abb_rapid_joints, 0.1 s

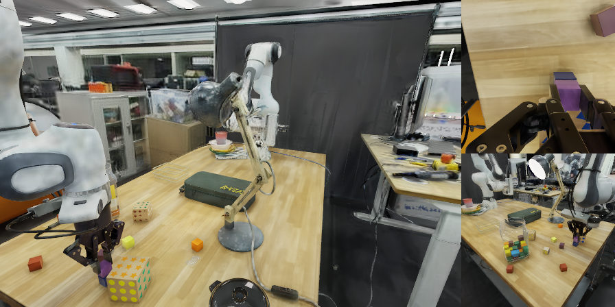R joints 9 25 -4 -152 21 177 71, 398 1 57, 0 0 -100, 100 4 0, 25. Camera 155 -488 490, 83 46 -30, 49 -87 2
MoveAbsJ [9.0,24.5,-3.7,-151.8,21.2,176.7,70.9], vmax, fine, tool0;
g_MoveTo 25.3;

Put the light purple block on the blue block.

MoveAbsJ [8.6,25.5,-3.5,-151.1,21.1,176.8,70.5], vmax, fine, tool0;
g_MoveTo 0.2;
